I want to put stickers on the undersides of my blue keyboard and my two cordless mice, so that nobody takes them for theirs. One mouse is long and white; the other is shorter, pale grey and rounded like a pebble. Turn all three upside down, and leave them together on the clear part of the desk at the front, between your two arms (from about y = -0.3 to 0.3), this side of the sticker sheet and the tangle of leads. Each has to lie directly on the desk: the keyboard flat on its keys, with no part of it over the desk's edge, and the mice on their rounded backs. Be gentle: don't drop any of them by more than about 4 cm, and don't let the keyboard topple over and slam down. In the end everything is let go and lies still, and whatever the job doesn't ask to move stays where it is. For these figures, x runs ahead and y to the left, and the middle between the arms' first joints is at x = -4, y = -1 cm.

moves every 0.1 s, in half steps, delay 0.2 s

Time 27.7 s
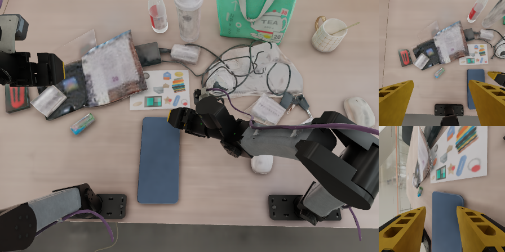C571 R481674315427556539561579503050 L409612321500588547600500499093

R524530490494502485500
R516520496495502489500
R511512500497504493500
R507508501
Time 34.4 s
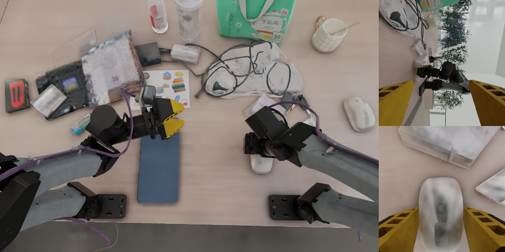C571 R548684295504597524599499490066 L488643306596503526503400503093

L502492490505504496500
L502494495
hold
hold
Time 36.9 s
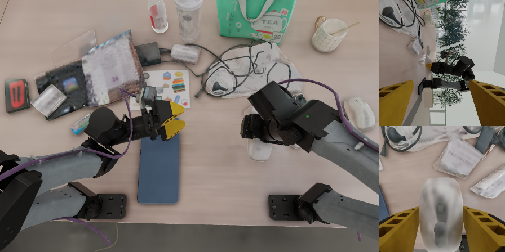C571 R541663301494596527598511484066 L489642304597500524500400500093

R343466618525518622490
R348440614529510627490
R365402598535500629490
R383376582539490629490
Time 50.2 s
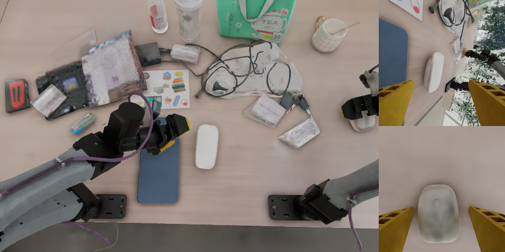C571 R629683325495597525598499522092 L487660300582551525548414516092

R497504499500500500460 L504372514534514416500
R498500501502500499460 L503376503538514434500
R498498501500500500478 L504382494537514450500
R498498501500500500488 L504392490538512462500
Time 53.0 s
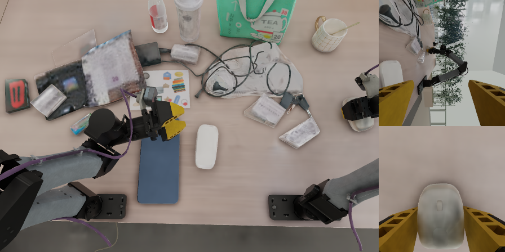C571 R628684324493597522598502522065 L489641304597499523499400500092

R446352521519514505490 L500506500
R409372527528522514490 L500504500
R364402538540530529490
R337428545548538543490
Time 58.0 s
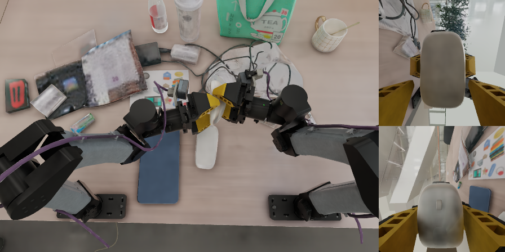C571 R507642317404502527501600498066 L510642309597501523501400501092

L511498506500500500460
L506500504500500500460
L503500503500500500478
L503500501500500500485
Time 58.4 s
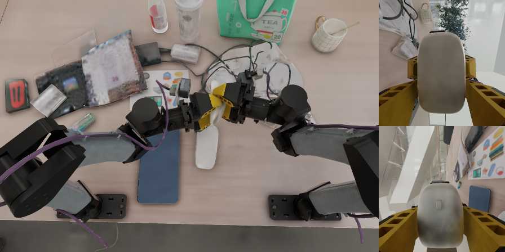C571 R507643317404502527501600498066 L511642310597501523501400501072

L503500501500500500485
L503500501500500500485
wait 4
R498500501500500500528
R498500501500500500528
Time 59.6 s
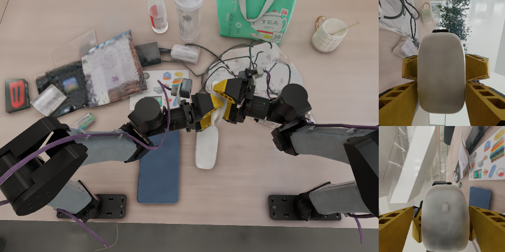C571 R507642318404501527501600498092 L512643310597502523501400502068

R518504497 L496494500
R533504495 L497494499
R569504484 L497494499
R603504472 L497494499
R619500478506510493500 L497494499
R614494493514518487500 L498494496
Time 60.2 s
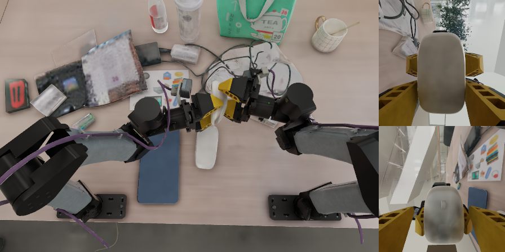C571 R513642319404502530501600498092 L512643310597502523501400502068

R612496524522534469500 L503500492502500506490
R617506551524548455500 L506504489502500514490
R627514555521556437500 L516518480502500536490
R640514559520562424500 L528526473503500553490
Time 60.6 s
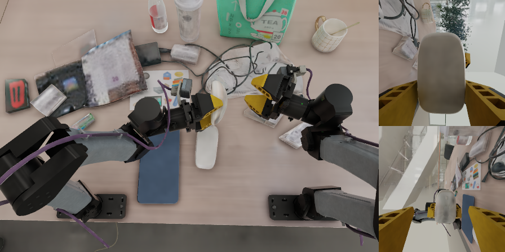C571 R533639322411504545508600506092 L512643310597503523502400502068

R654524542509560407500 L538538467502498573490
R661534526498556397500 L537560463501496591490
R669542505482544384500 L529588462497494606490
R674544486470536376500 L516604461496492614490
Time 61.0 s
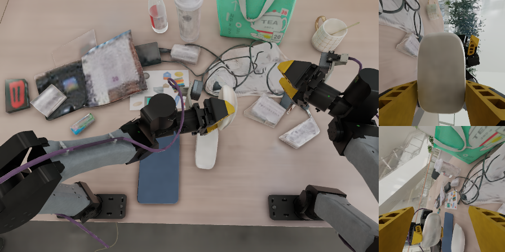C571 R554635332434523572543589511092 L519642305595521522522403497068

R662540458455520378500 L505616461498490618490
R648542438445508384500 L496634460495490623490
R612548431443498411500 L487640458495490628490
R582544431451494434500 L478628457498490629490
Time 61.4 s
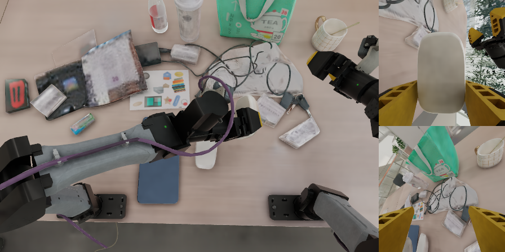C571 R580633335473555579585552493092 L531645298579557523560420495068

R546538444463494459500 L470612459500490624490
R525526461477494475500 L459604459501490621490
R514516477486496487500 L440602466501488606490
R512506486492498492500 L425602475502488592490
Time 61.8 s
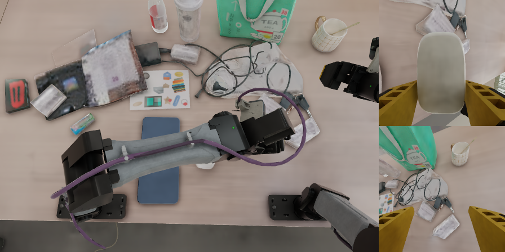C571 R591637328493575566597521486092 L542658291543587523590457494068

R510502492496500495500 L409596484500488572490
R510500494 L415586494501490554490
R508500494 L428574500501490539490
R506500498 L440574501502492532490
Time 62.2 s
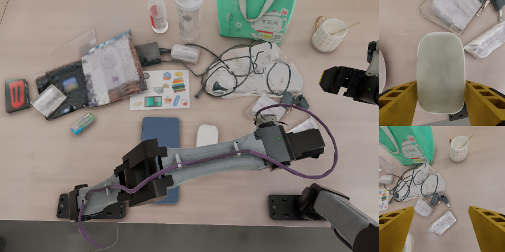C571 R591638326494577563598518487092 L543670287515596523599486495068

L449574502501492528490
L456570503501494523490
L465562504502494521490
L462558503502494521490
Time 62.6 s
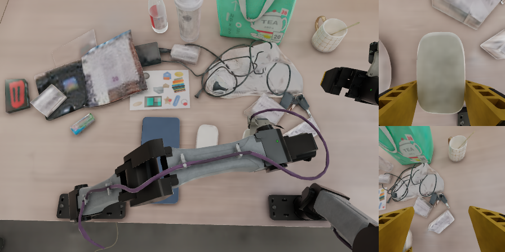C571 R592638325496578563598516487092 L539675286508597523600492496068

L464548502502494521490
L460546504502494521490
L460542502502494521490
L460542502503494523490
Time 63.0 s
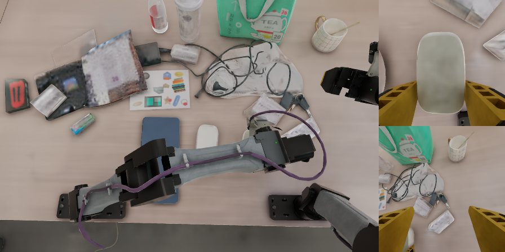C571 R592638325496578563598516487092 L539678286509597523600492496068

L460540502503494523523
L460538502502494521523
L463534500501494519517
L467528499499496518500
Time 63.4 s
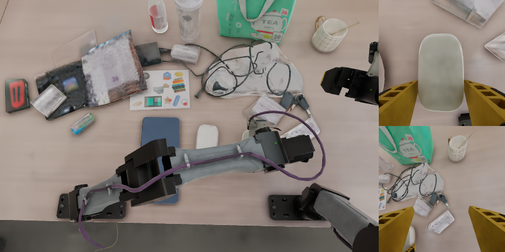C571 R592638326496578562598516487092 L539679287508597524600493496081

L475518497499498513500
L481508497498498510500
L488498496
L492496497
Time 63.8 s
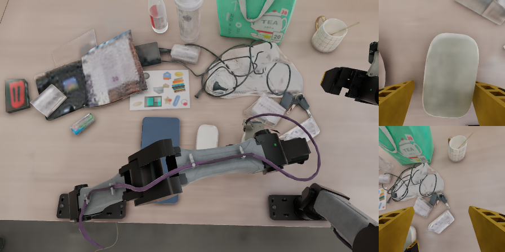C571 R592638326496578562598516487092 L536683287502597525600499498090

L497496499
hold
L502496499
L504496500
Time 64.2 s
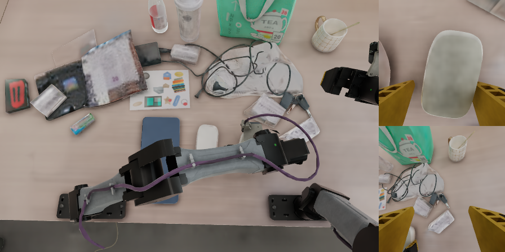C571 R592638326496578562598516487092 L534683287499597525600501499090

L504496500
L504496500
L504496500
L504496500
L504496500
L504496498
L506496498
L507490497
L509484496
L509462490
L506446482
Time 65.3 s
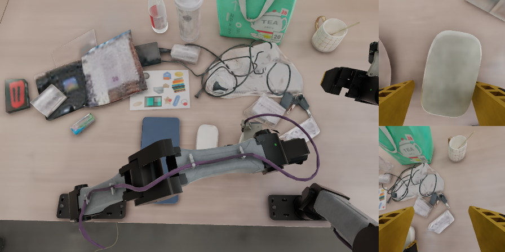C571 R592638326496578562598516487092 L534683287499597525600501499090

L497424473
L491410467
L460404471500504506500
L436404481501506508500
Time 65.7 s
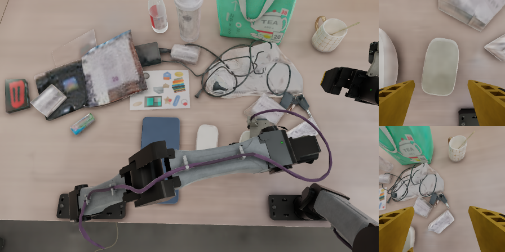C571 R592638326496578562598516487092 L538672286503597525600497498090

L396398496504512509500
L378372510507516501500
L377364517509520496500
L388370528510520494500
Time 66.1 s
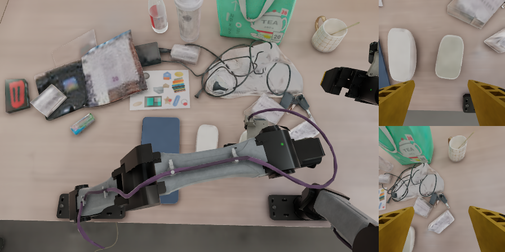C571 R592638326496578562598516487092 L529662282499597524600502495090

L416410527510516498500
L434448519508514503500
L461480510506510504500
L473490507504508505500
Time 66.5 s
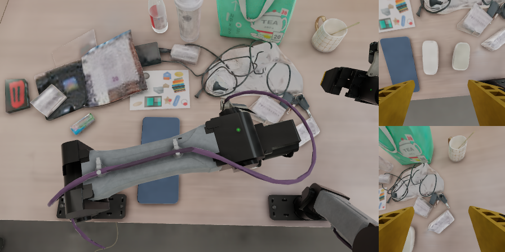C571 R592638326496578562598516487092 L514643285505596527599498488090

L482486508504504500500
L484482509
L484482509
L484482509
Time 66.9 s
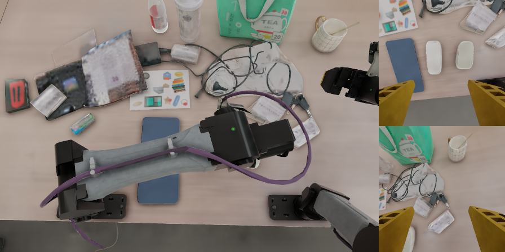C571 R592638326496578562598516487092 L512643284503596527599501485090

L486482508
L492486506
L496494502
hold
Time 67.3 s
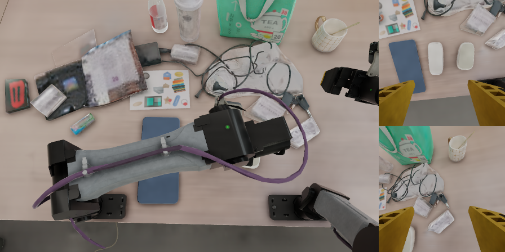C571 R592638326496578562598516487092 L510641285504596528599500484090

L502506499
L504504498
L504502500
L504502500
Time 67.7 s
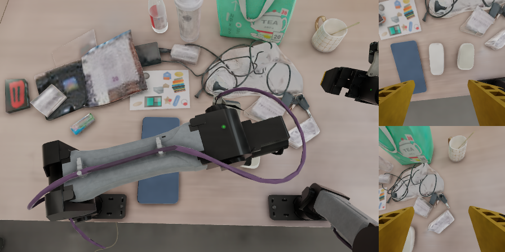C571 R592638326496578562598516487092 L510641286504596529599500484090

L504502500
L504502500
L504502500
L504502500
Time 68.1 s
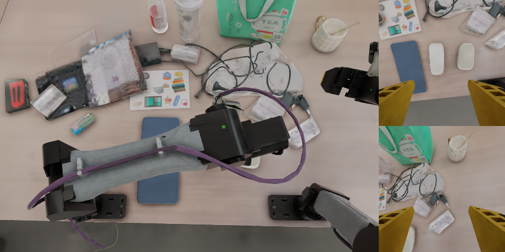C571 R592638326496578562598516487092 L510641286504596529599501484090

L504502500
L504502500
L504502500
L504502500
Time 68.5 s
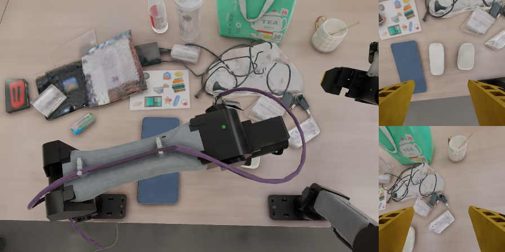C571 R592638326496578562598516487092 L510641286504596529599501484090

L504502500
L504502500
L504502500
hold
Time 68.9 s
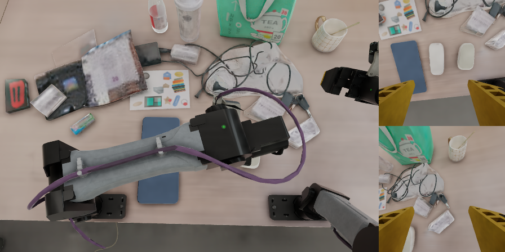C571 R592638326496578563598516487092 L510641286504596529599501484090

done
